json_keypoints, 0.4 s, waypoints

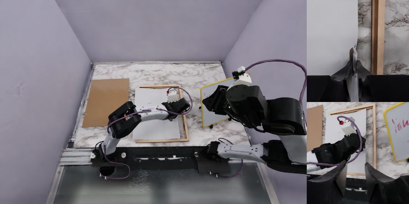R 157 -188 385, 81 21 -54, 2 -94 -33, 33. L 288 -111 46, 69 -20 -70, 2 -95 30, 9. Camera -112 42 853, 49 -1 -87, -1 -100 0
{"right": {"points": [59.0, -213.0, 450.1, 156.1, -163.1, 393.7, 157.2, -213.6, 376.1]}, "left": {"points": [205.6, -86.2, 130.0, 288.2, -124.3, 50.5, 287.5, -97.1, 41.9]}}

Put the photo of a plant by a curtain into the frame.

{"right": {"points": [59.1, -213.2, 450.2, 156.2, -163.2, 393.8, 157.3, -213.8, 376.3]}, "left": {"points": [208.9, -103.9, 129.2, 293.1, -138.7, 50.5, 292.6, -119.8, 44.0]}}
